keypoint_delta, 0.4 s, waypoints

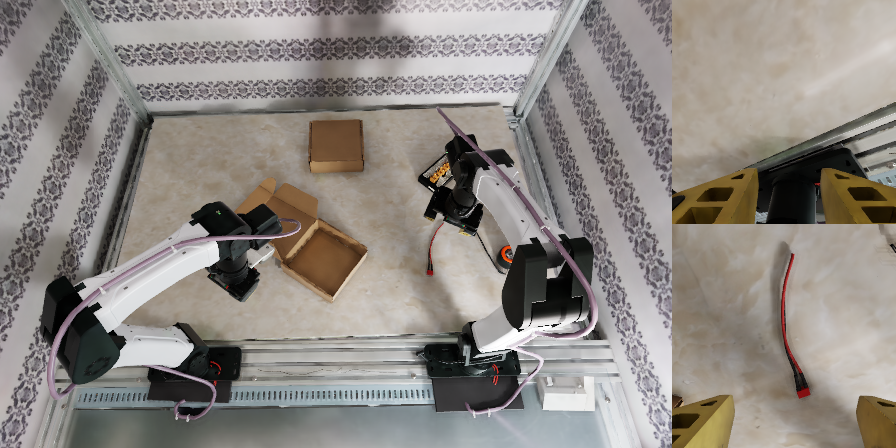R 236 810 451, -3 99 9, 90 7 -44, 60. L -233 798 298, -19 98 -3, 82 14 -56, 30. Camera 936, -2 87 49, 100 2 0

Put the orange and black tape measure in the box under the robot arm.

R534507492523504511488496452 L491500499533501544508502508
